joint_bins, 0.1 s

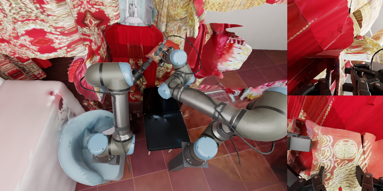R joints -43 -84 -115 -30 65 -24, 565 -64 1189, 74 16 -66, 62 -53 57, 63. L joints -86 -127 -117 98 44 -79, 547 17 1176, 63 -66 41, -66 -17 74, 43. Camera -191 47 1896, 52 1 -85, 4 -100 1

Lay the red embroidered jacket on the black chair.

128 128 128 128 128 128 67 126 128 130 123 130 131 120
